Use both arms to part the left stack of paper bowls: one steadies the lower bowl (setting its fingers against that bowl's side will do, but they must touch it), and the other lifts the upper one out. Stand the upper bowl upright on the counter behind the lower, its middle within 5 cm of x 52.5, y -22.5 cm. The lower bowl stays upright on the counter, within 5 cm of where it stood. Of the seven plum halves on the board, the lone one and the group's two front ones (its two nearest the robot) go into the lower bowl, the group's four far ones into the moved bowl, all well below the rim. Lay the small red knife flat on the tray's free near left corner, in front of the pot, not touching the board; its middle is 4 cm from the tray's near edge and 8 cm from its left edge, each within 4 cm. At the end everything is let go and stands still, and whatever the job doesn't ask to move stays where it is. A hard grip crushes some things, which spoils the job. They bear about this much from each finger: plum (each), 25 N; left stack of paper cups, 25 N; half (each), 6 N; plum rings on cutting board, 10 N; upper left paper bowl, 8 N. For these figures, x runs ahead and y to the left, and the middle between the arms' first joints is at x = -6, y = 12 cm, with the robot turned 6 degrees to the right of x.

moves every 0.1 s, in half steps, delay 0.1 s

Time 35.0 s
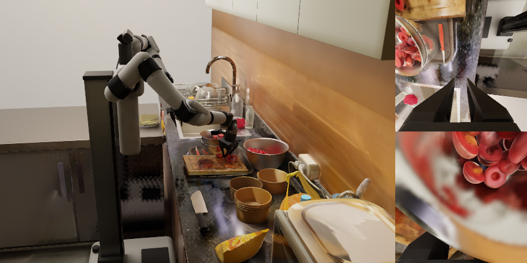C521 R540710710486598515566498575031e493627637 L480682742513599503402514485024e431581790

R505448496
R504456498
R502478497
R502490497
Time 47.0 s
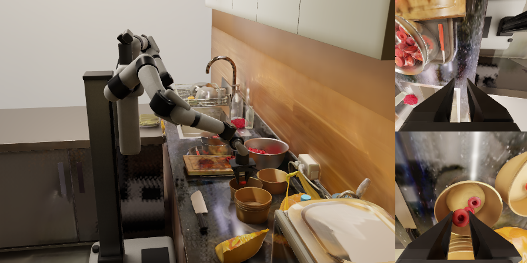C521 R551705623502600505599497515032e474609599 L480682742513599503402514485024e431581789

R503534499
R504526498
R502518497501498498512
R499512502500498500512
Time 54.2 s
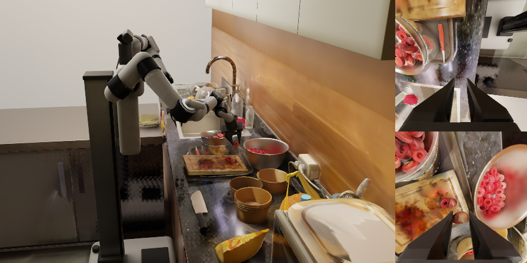C521 R553686694527595514596476483032e490622625 L480682742513599503402514485024e431581789

R564490369480504498500
R567502361480506498500
R572500368481506496500
R578496374481504496500
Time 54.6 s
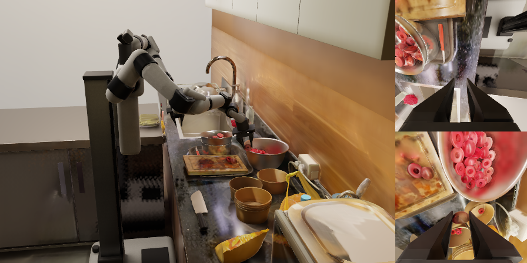C521 R567684666528596499595472484032e490611619 L480682742513599503402514485024e431581789

R577500378481504499500
R578502381481504499500
R566528409487504498500
R552552446492500497500
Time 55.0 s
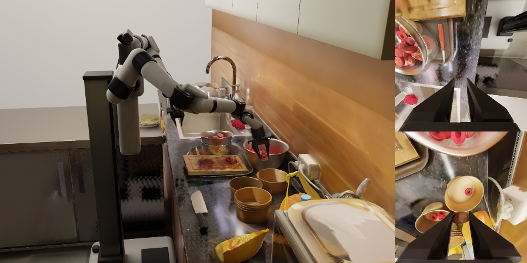C521 R580685643528595486594470484032e490609620 L480682742513599503402514485024e431581789

R531582480
R513604492
R506594499
R508576503
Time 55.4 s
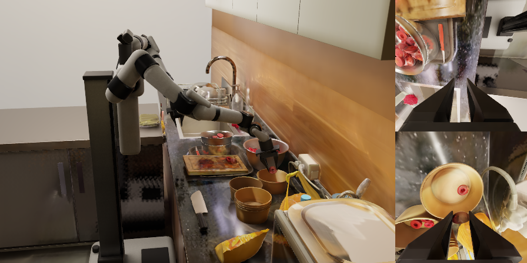C521 R586698637528595484594470485032e493616627 L480682742513599503402514485024e431581789

R509554504
R507542505
R502534504
R498532503
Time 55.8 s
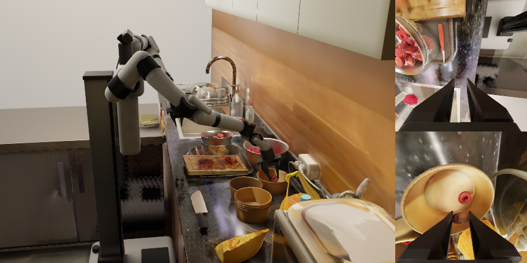C521 R589707637528595484594469485032e495621634 L480682742513599503402514485024e431581789

R497522501500500500516
R499512502500500500516
R499508502500498500510
R498508499
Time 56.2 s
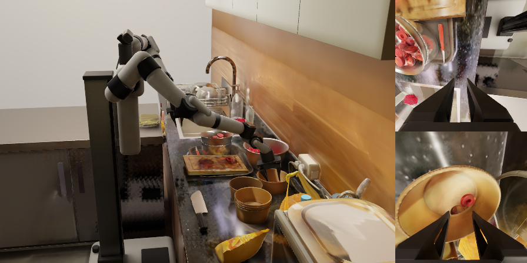C521 R589709637528595484594470485046e495622636 L480682742513599503402514485024e431581789

R498506499
R498506499
R498506499
R498506499
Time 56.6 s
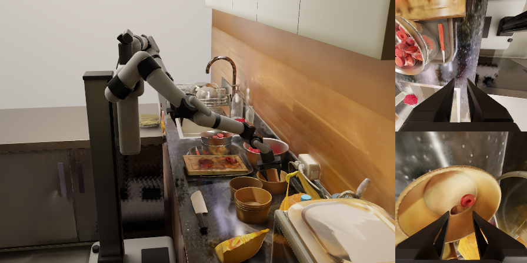C521 R589710637528595484594470486047e495623636 L480682742513599503402514485024e431581789

R499504502
hold
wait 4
R496476502
R491450503
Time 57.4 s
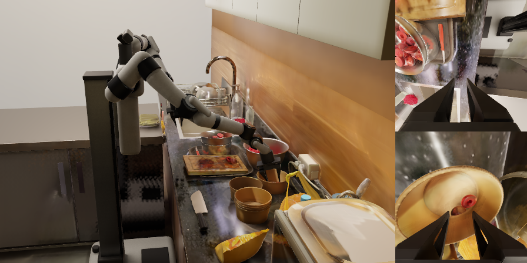C521 R588710637528595485594470486047e495622635 L480682742513599503402514485024e431581789

R491416503
R496392495
R493388495
R487396501
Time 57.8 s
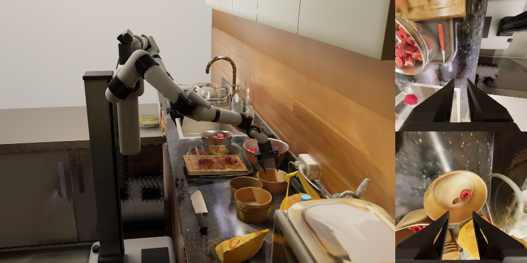C521 R586693640529595485594469486047e492614625 L480682742513599503402514485024e431581789

R479410512499498502500
R475416522499494502500
R461450553494470505500
R449480577489448509500
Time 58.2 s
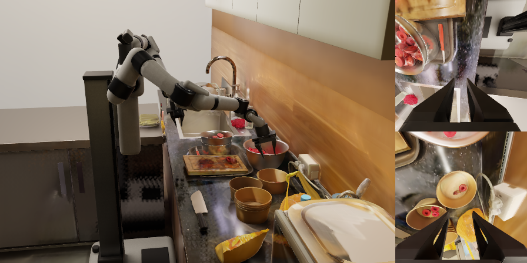C521 R582680644529595485595470492047e490605620 L480682742513599503402514485024e431581789

R438502596487434515500
R435508601487434515500
R439502602488434511500
R443500604488434511500
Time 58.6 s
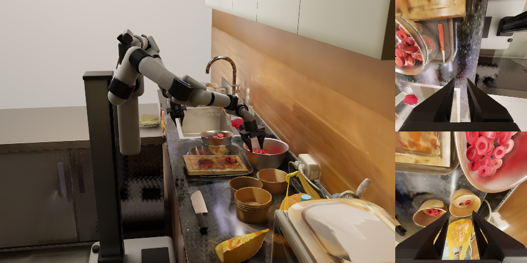C521 R570681662526596489591479536047e489600619 L480682742513599503402514485024e431581789

R438506608488432514500
R436506609486432513500
R436508606486434513500
R437510605486434513500
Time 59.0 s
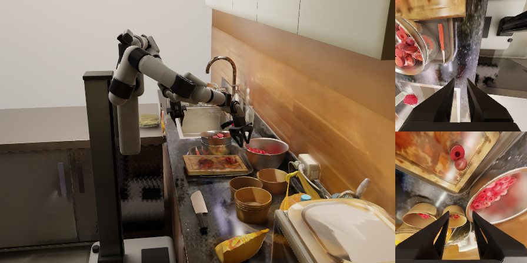C521 R556684685521597493561493579047e491600625 L480682742513599503402514485024e431581789

R455540576490452508500
R475568543492474504500
R486578510495492504500
R487576501
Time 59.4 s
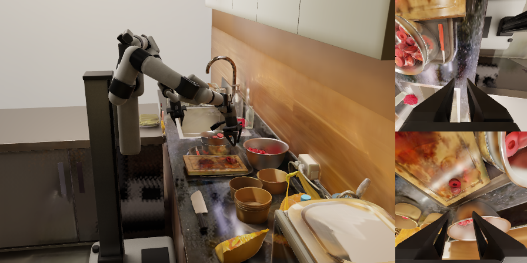C521 R551691697520598493541498591047e494603632 L480682742513599503402514485024e431581789

R494552501
R496540502
R495528504
R494524501
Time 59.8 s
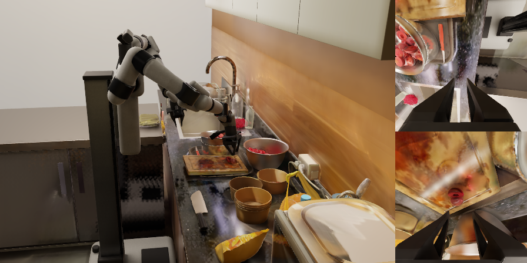C521 R550701696519598492541499591047e495609634 L480682742513599503402514485024e431581789

R496514499
R496506499
hold
hold
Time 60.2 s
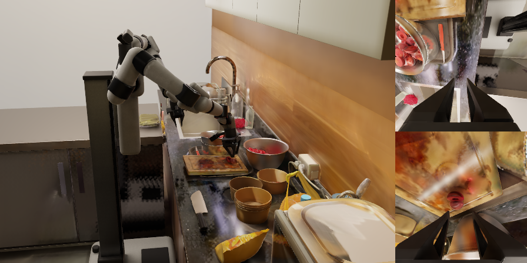C521 R550704696519598492541499591047e494611634 L480682742513599503402514485024e431581789

hold
R492496494
R484488489498504499500
R487496491
R498504492
R502504494
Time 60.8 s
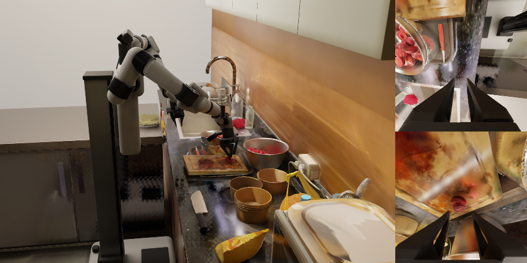C521 R547704696519598492541499591047e494610633 L480682742513599503402514485024e431581789

R503502492
R503502492
R502500494
R501500496
R501500496
R501500496
hold
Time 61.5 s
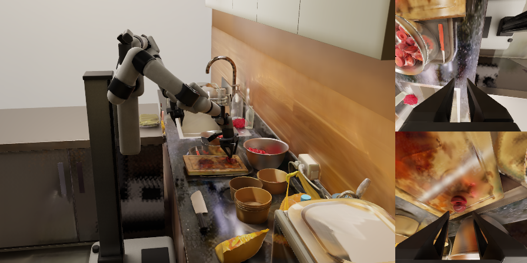C521 R547704696519598492542499591047e494610633 L480682742513599503402514485024e431581789

hold
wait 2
R502512497502498501500
R502524494
R501534496
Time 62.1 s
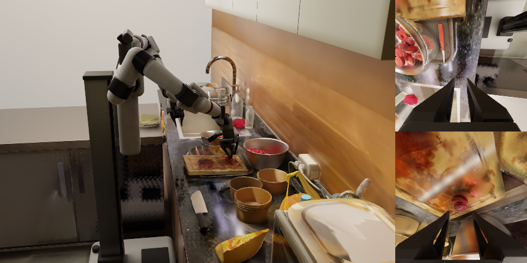C521 R548706694519598491542500591047e494611633 L480682742513599503402514485024e431581789

R496534502
R497522508
R496514509
R499506509502498501482
